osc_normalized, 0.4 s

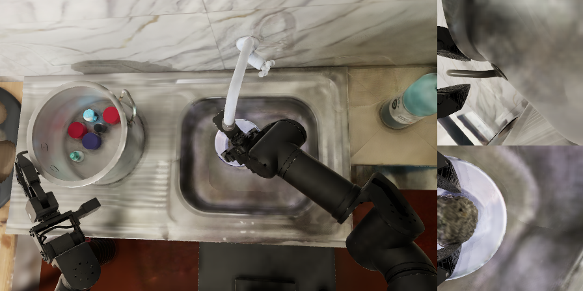R 449 89 19, 27 22 -94, 64 -77 0, 77. L 356 643 284, 84 54 4, -38 64 -67, 35. Camera 297 6 1008, 14 15 -98, 2 -99 -14

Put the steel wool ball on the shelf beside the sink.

[0.000, 0.000, -0.002, 0.000, 0.000, 0.000, 0.20, -0.002, 0.004, -0.002, -0.001, 0.002, 0.012, 1.00]
